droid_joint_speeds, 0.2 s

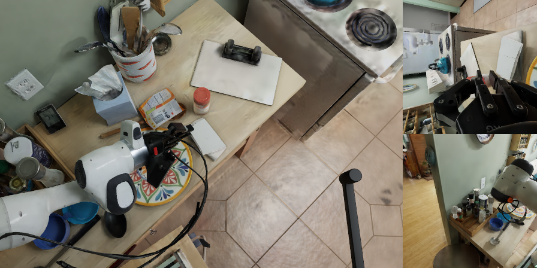R joints 41 59 -71 -147 33 192 -44, 461 354 146, 88 -1 -47, -47 -5 -88, 22. Camera 315 72 1115, 17 25 -95, 83 -56 1

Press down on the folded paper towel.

[0.00, -0.01, 0.01, 0.01, 0.04, -0.02, -0.05, 0.75]
